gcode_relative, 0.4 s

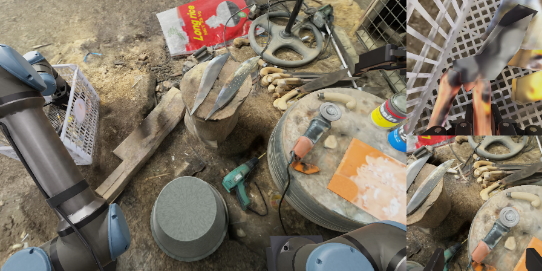R 370 -391 643, 48 0 -88, -2 -100 0, 87. L 659 558 37, -17 -17 -97, -49 87 -6, 20. Camera 62 -33 982, 44 -1 -90, -1 -100 1

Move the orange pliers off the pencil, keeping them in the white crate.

T1 G91 G1 X0.0 Y0.0 Z0.0 A0.0 B0.0 C0.0 S87.6
T2 G91 G1 X0.4 Y0.0 Z0.4 A0.0 B0.0 C0.0 S3.6
